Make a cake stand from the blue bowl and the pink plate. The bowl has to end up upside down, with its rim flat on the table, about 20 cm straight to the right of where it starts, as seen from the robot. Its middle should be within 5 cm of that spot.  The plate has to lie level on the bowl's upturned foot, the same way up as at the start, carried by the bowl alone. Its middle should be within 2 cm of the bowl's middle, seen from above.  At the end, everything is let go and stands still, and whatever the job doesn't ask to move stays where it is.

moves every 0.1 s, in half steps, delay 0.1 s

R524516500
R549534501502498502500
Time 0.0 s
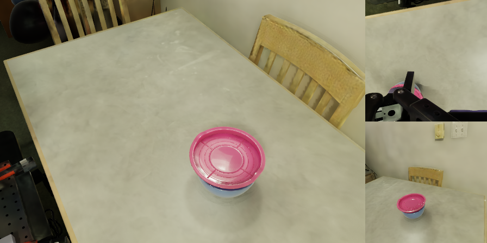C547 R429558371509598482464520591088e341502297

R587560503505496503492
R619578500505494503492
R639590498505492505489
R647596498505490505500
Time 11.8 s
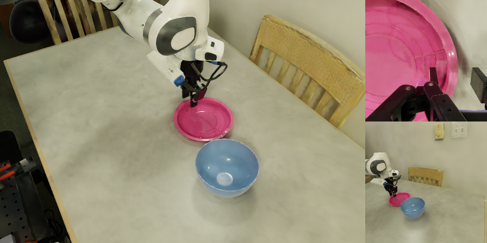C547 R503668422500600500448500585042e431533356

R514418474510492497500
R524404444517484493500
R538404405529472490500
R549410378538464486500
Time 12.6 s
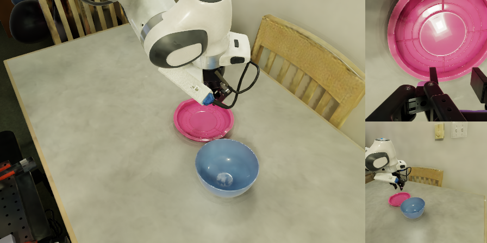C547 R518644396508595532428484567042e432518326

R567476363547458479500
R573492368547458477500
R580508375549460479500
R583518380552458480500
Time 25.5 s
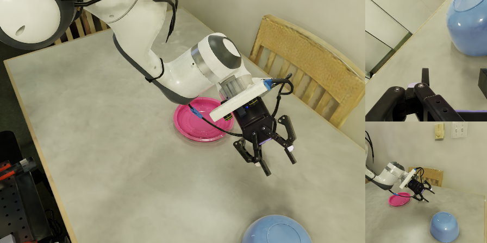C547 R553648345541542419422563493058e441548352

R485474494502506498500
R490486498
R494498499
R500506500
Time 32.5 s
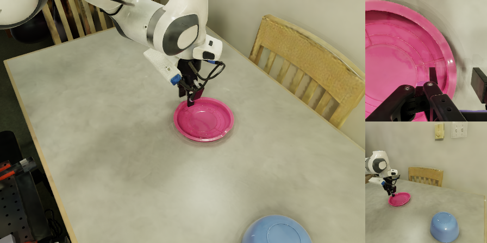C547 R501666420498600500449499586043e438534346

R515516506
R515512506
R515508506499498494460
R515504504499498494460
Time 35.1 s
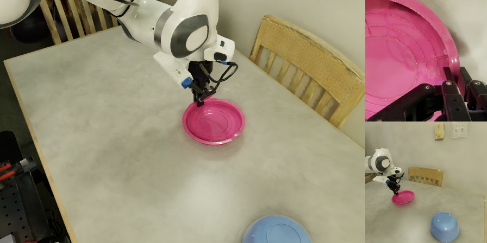C547 R512659408504600500450502587011e437530340

R511402345499494508490
R507408345499494510490
R506414348499494510490
R506428349501494508490
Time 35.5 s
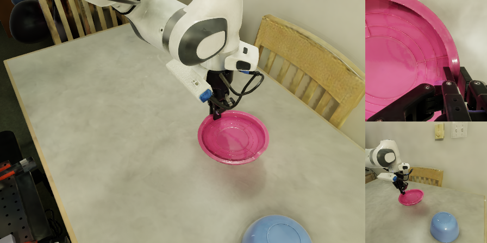C547 R521649384504600499450503587011e435522329

R508440351501494508490
R510458349501494508490
R514470350501494508490
R516480350501494508490
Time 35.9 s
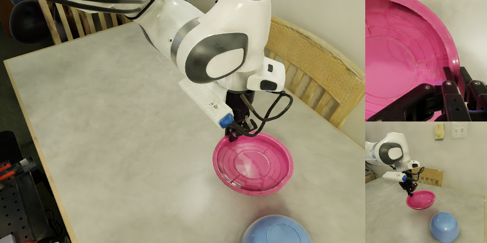C547 R529644360504600499450503587011e434518320

R520486349501494508490
R521486357503494508490
R526488365503494508490
R525486395505494507490
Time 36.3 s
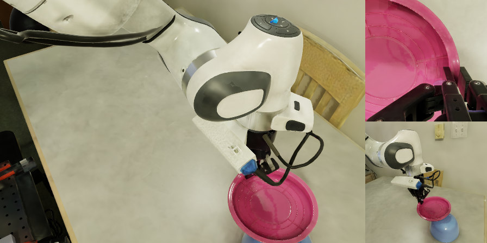C547 R534645335503600498450503587011e434518312

R523488422505494507490
R513490464505494507490
R503490493505494507490
R496488511505494505490
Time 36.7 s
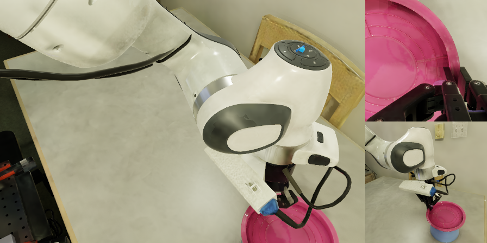C547 R538645324503600498450503587011e435519308

R494486515505494505490
R492484515505494505490
R494484513505496505490
R495488509
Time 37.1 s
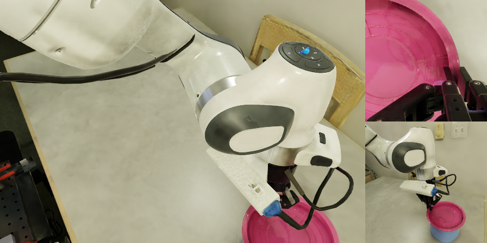C547 R537645325501600499449502586011e436520308

R495490505
R496494501
R495496497
R495498497
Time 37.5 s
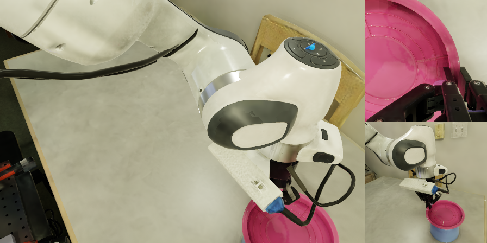C547 R537644326500600500448500585011e435520308

R495498497
R495498497
R495498497
R495500497
R495500497
R496502499
R496502499
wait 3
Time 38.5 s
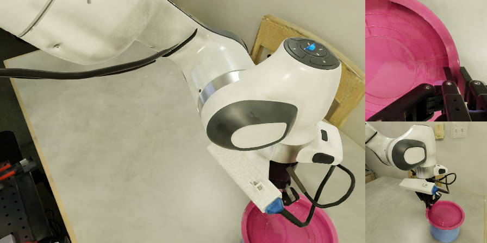C547 R537644325500600500448500586011e435519308

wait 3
R501508506
R499514508
R499520510
R501518508
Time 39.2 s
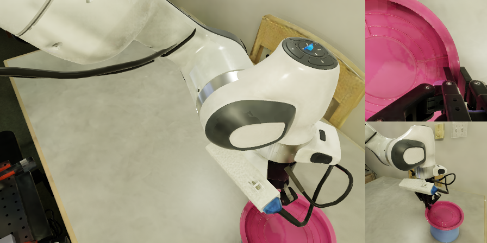C547 R536644326499600500448499585011e435519308

R505520509
R509522509
R511522508
R513524508
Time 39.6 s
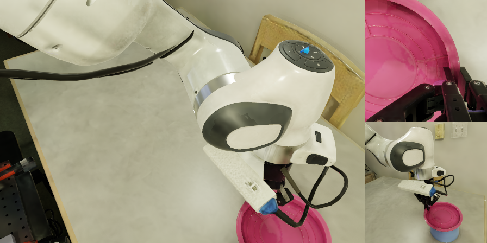C547 R534646326498600500448499585011e435519308

R513526508
R515524508
R515522508
R517518506
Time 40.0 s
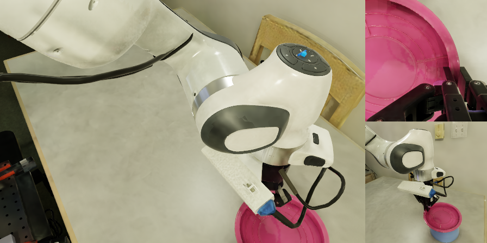C547 R534647327498600500448499585011e435520308

R517516506
R517514506
R517514506
R515514504497502496531
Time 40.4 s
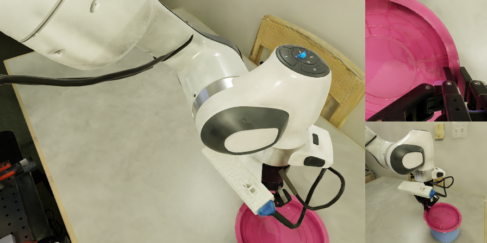C547 R535647327499600501448499585011e436520308

R512512502498502498531
R510506501496500499530
R509502495496500499521
R509498495498500498512
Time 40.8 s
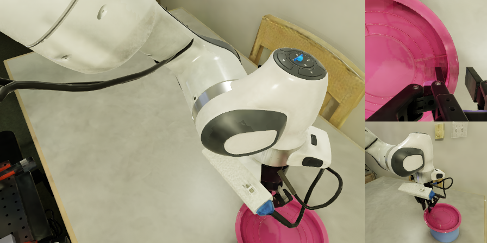C547 R535649328500600501448499585034e436521308

R505498495
R503500495
hold
hold
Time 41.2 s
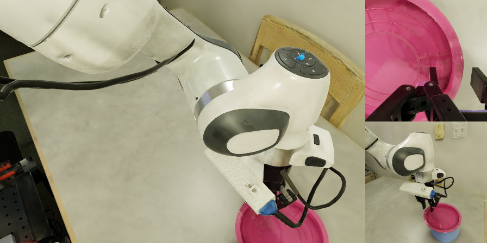C547 R536649327500600500448500585042e437521308

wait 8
R498476500
R498452500
R493430507500500502507
R484412515500500502507
R466400531501500504530
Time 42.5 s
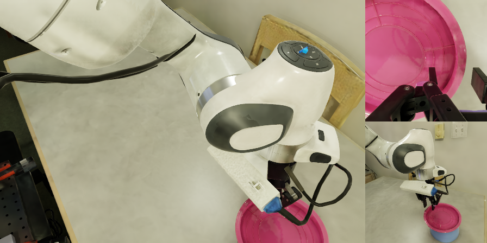C547 R539643327503600499448502585049e435519309

R450394548501500506525
R443406551501502508536
R438420548501502508527
R444448531501502508518
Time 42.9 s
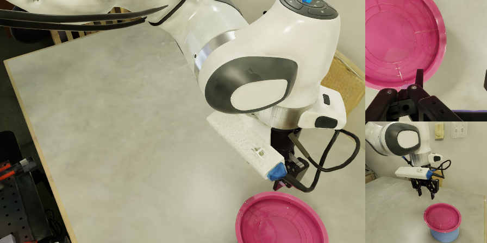C547 R538631333503600499447503585073e431515311

R451472513501504508510
R458488504503504508500
R464494499503504508500
R466494501503504508500
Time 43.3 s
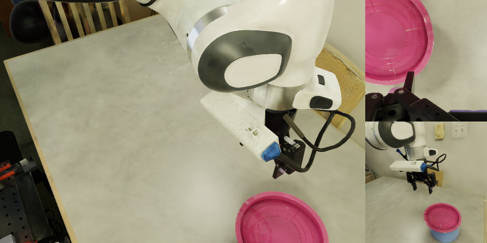C547 R535627336503600499447503585087e427512312

R467492499503504506500
R471492498
R479490497
R488492498
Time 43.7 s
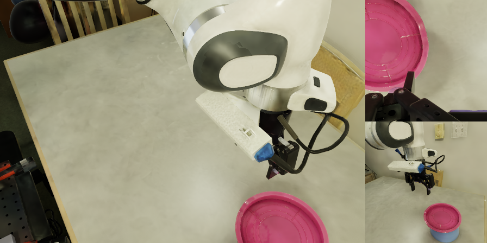C547 R532627336501600499448501586087e426511312

R494496501
hold
R502504502
R504504501
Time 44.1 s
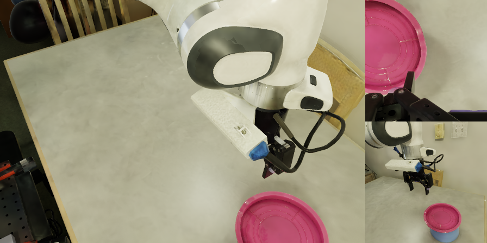C547 R530626336500600500448500586087e425510312

R506502501
R506502501
R506502501
R506502501
R506502501
R506502501
R506502501
R506502501
R506502501
R506502501
R506502501
R506502501
R504502501
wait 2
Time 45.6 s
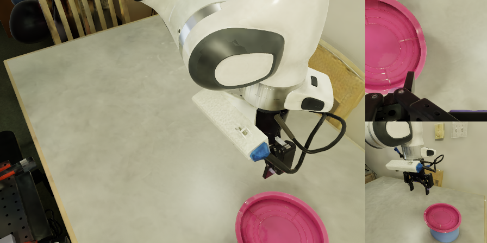C547 R531626336500600500449500586087e425510312

hold
hold
hold
hold
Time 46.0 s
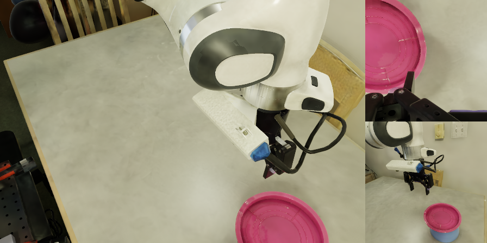C547 R531626336500600500449500586087e425510312

hold
hold
hold
hold
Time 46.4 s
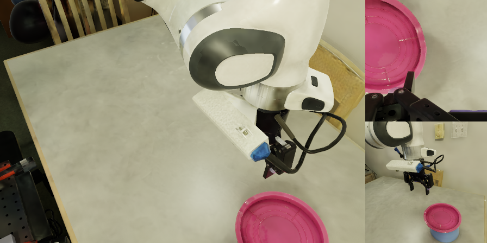C547 R531626336500600500448500586087e425510312

hold
hold
hold
hold
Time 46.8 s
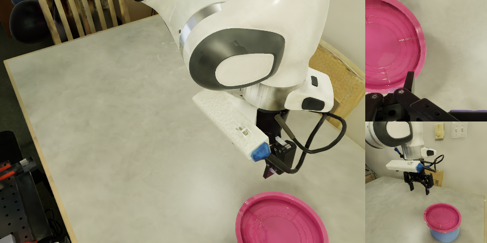C547 R531626336500600500448500586087e425510312

done
